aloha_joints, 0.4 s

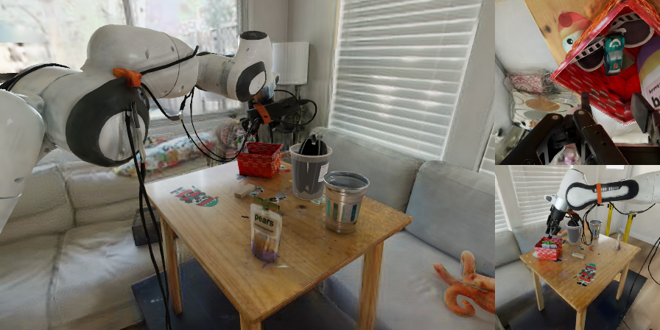R joints -4 36 20 -66 -2 127 -51, 819 176 130, 38 25 -89, -85 48 -23, 46. Camera 142 -454 402, 64 67 -38, 72 -70 -2
[-0.068, 0.636, 0.358, -1.149, -0.030, 2.215, -0.898, 0.52]

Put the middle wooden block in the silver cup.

[-0.024, 0.542, 0.267, -1.192, -0.048, 1.929, -0.454, 0.52]
